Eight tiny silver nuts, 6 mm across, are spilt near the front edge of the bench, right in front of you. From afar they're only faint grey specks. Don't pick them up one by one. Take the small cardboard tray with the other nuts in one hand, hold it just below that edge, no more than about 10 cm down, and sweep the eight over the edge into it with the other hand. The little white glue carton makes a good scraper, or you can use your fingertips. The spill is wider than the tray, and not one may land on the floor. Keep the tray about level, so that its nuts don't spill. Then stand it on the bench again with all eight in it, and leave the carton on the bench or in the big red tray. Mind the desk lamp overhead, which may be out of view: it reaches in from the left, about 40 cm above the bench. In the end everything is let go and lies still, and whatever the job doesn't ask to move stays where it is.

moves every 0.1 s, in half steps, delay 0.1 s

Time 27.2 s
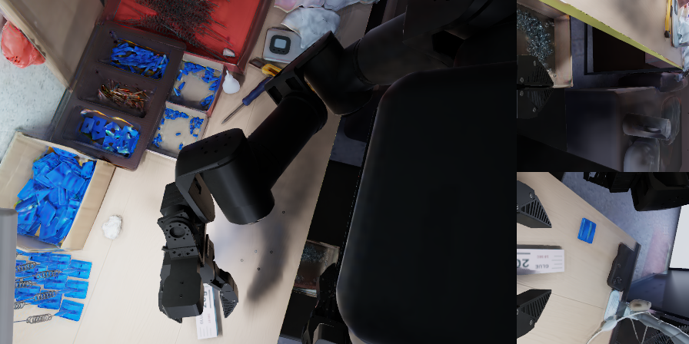C579 R471675210509573432401500488077e528641312 L537706233526553581595499470002e538616123

R497500497 L493498503
hold
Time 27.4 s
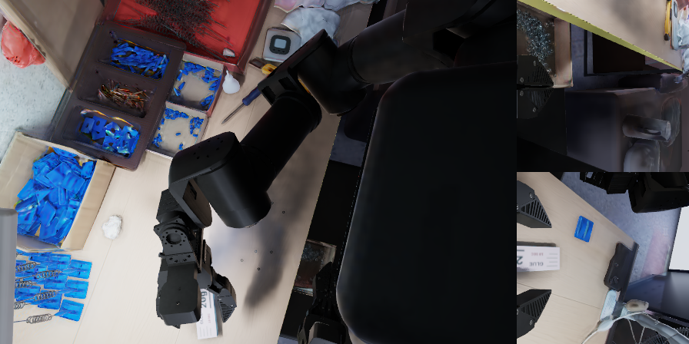C579 R471675210509573432401500487077e526640312 L536706233525553581595500470002e538617123

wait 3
R500510500
R500520500
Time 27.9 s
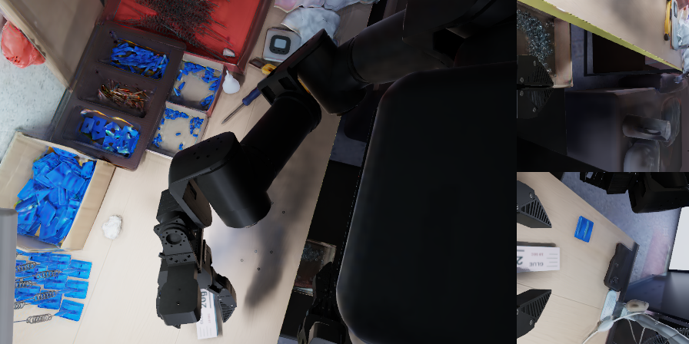C579 R471676210508573432401500487077e527640312 L536706233526553581595500470002e538617123

R501536502500498500485
R503548501499498498485e502498510
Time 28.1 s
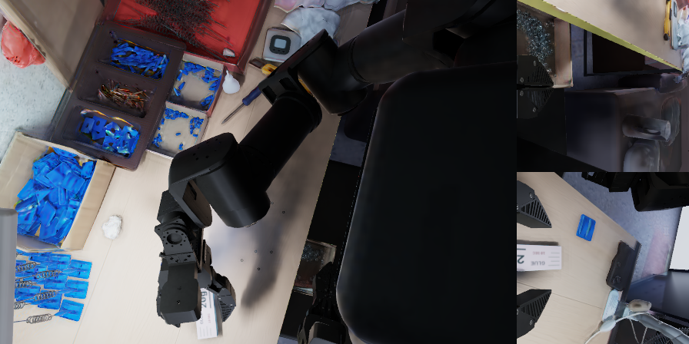C579 R470679210508573432401499487074e527640313 L536706233526553581595500470002e538617123

R503544501501498497483e498496512
R500532504502498499490
